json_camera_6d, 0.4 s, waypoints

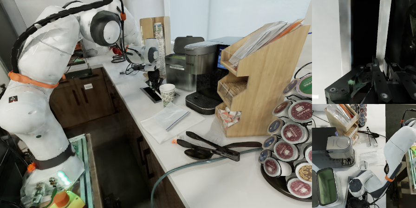R -5 -92 1077, 7 87 50, 89 -28 36, 14. Camera 762, -10 -87 -49
{"arm": {"position": [-0.005, -0.092, 1.077], "rotation": [-0.449, -0.417, 0.790, 0.891, -0.277, 0.360], "gripper": 0.014}}

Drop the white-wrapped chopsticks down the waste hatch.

{"arm": {"position": [0.008, -0.079, 1.094], "rotation": [-0.431, -0.405, 0.806, 0.897, -0.287, 0.335], "gripper": 0.000}}
